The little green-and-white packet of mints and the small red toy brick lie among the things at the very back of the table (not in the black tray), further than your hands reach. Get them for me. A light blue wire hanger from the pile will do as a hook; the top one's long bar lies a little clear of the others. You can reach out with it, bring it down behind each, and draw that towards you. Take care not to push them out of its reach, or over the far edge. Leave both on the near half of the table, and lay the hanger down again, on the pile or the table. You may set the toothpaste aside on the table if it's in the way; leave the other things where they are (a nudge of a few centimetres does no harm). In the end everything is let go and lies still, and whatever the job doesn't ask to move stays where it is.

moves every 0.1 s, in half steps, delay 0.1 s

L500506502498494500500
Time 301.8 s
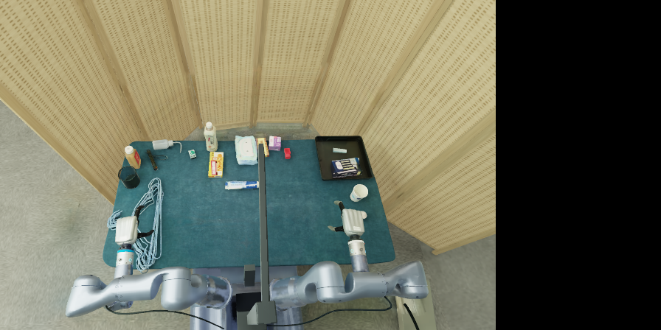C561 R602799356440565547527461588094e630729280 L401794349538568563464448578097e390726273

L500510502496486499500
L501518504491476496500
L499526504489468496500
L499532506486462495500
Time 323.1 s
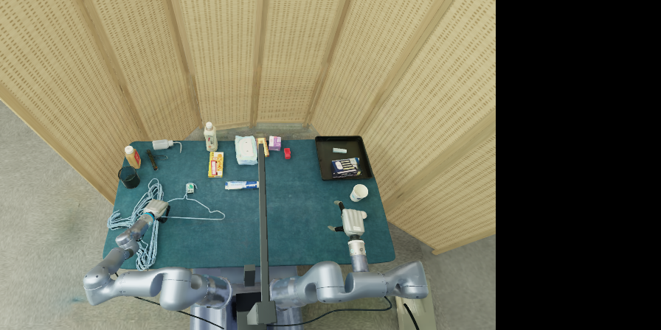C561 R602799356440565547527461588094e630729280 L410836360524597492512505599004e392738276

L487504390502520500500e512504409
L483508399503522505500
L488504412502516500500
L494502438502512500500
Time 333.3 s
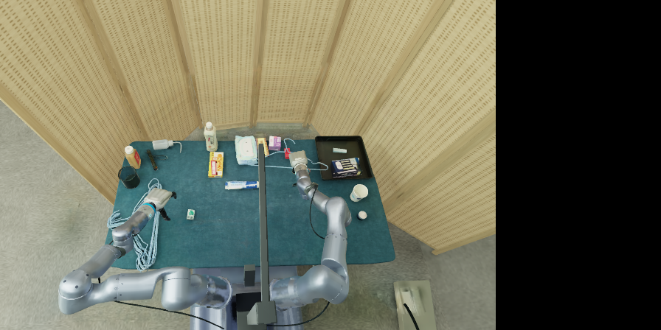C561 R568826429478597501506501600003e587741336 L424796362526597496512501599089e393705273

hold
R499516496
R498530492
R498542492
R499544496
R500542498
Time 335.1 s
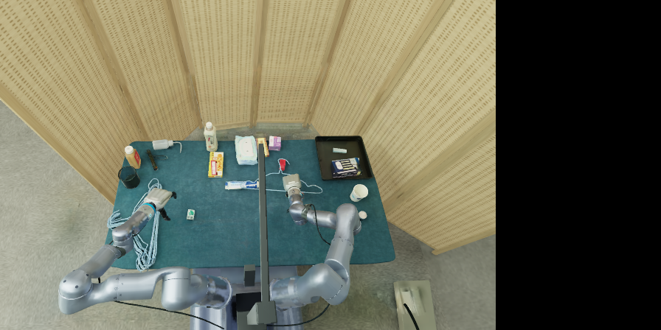C561 R558835395477597494504507600003e597745330 L424796362526597496512501599089e393705273

R481498400500490500500
R485498401500488500500e521508483
R488500402502488500500e520512479
R498504402504486499500
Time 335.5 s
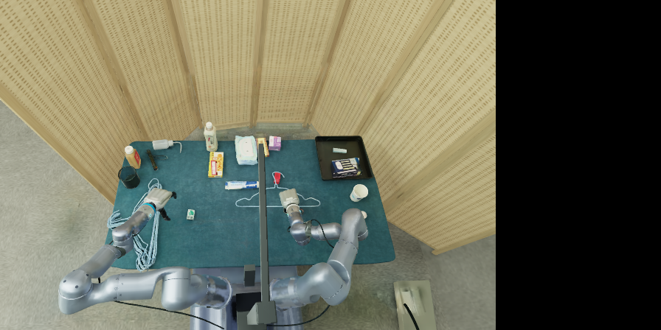C561 R555835373478597493494506600003e604748324 L424796362526597496512501599089e393705273

R498506402502484501500
R504508403502482501500
R507508406504482501500
R510512411504482501500
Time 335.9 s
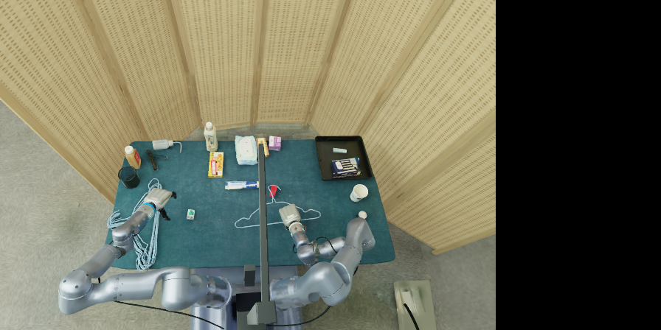C561 R555837356478597493483503598003e609752317 L424796362526597496512501599089e393705273

R510512418504482501500
R512508436504484499500
R509506453502490500500
R506500492
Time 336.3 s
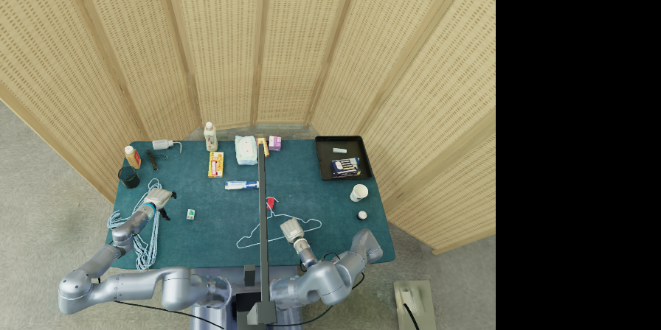C561 R557838342479597493472500596003e613754310 L424796362526597496512501599089e393705273

R503498522502498501500
R504490528509500502500
R506486519511500502500
R505480513515500505500
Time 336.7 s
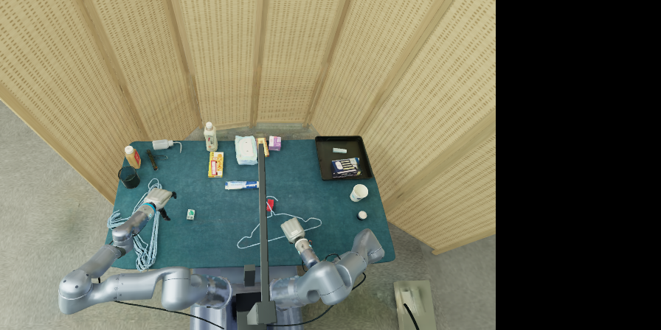C561 R557837346477597497471496596003e614754309 L424796362526597496512501599089e393705273

R507478511519498504500
R506486507513500501500
R502496501
hold
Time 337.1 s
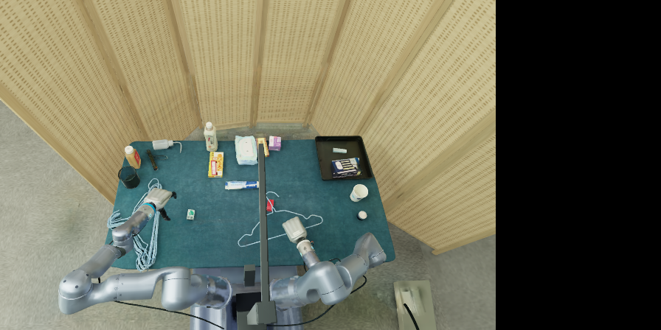C561 R557834347475597505471488595003e615755307 L424796362526597496512501599089e393705273

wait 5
R485502499498496500500
R470506497498492500500
R445512494498486500500
R433518493498482500500
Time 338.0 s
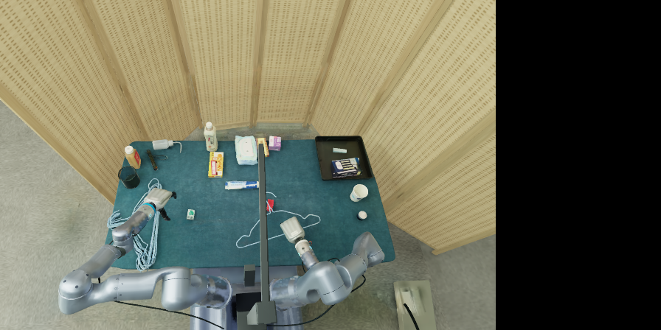C561 R552835347476597503466488593003e613757309 L424796362526597496512501599089e393705273

R435526493496484501500
R447536494498488500500
R466542496500492500500
R479542497500494502500
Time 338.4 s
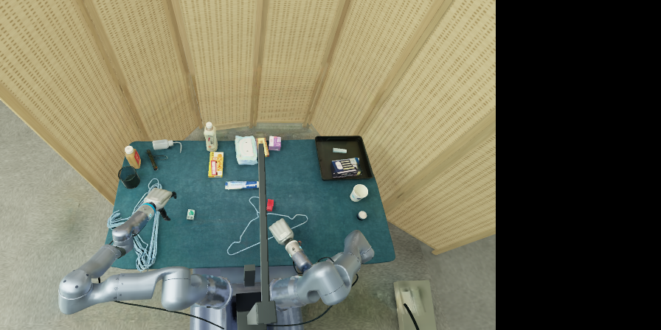C561 R542842346475597500458489590003e607762311 L424796362526597496512501599089e393705273

R489538498
R496536499
R498532499
R500528498
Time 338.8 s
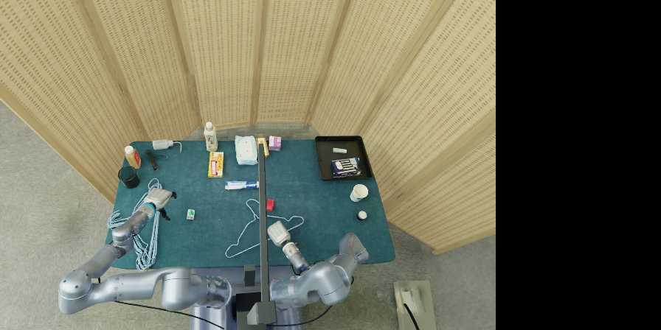C561 R541849346474597500457489590003e605766310 L424796362526597496512501599089e393705273

R500516498
R500506498
hold
hold
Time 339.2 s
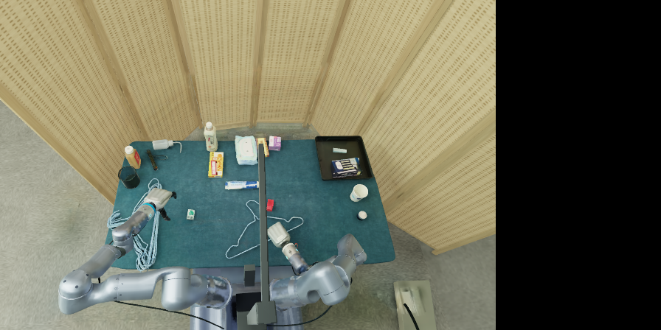C561 R541851346474597500457489589003e604767309 L424796362526597496512501599089e393705273

R498498500500500500540
R498496500500500500540
R500478500500500500540
R501464496498500500540
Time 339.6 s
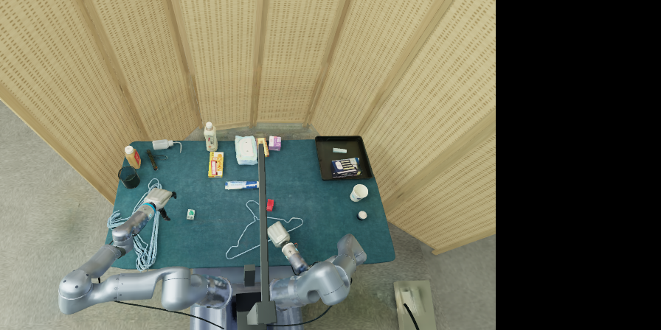C561 R540848345474597500456489589051e605764310 L424796362526597496512501599089e393705273

R511438504500500500540
R523424509500500500532
R548426520500502500516
R565434524500502500507
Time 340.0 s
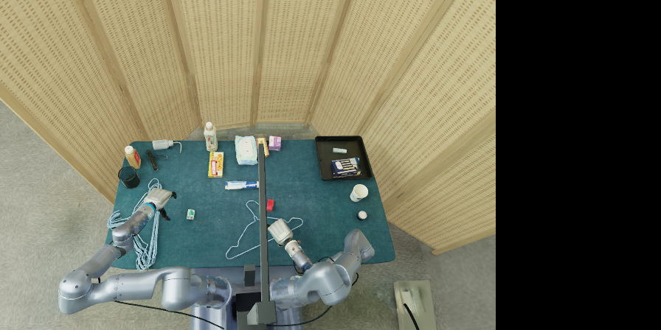C561 R544836347474596499457489589088e610756312 L424796362526597496512501599089e393705273

R565446524
R556456518
R533476509
R513492503
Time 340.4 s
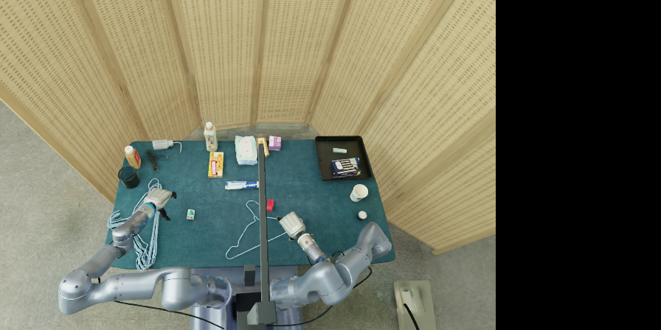C561 R555827351474597500457488590089e617743313 L424796362526597496512501599089e393705273

hold
hold
hold
hold
